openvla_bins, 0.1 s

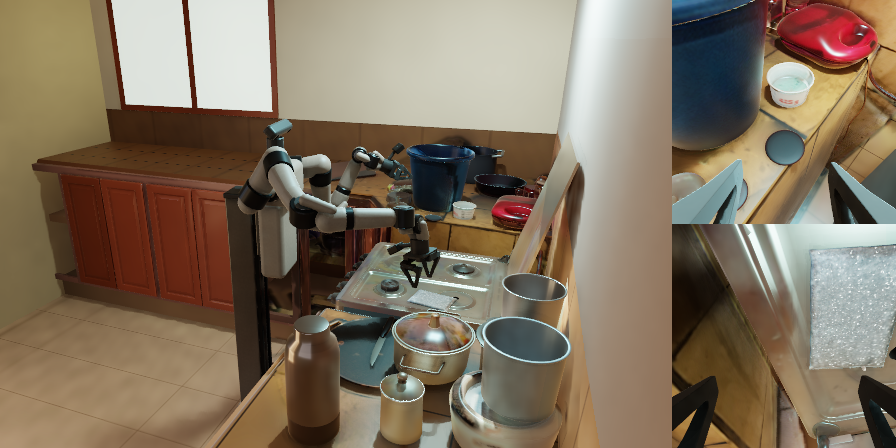R 267 171 1574, 11 96 26, 63 -27 73, 89. L 304 -209 2156, 88 31 35, 25 34 -91, 53. Base. Camera 807, 0 -94 -34

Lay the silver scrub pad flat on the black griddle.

134 126 137 128 126 128 255 128 128 128 128 128 128 153 128 128 128
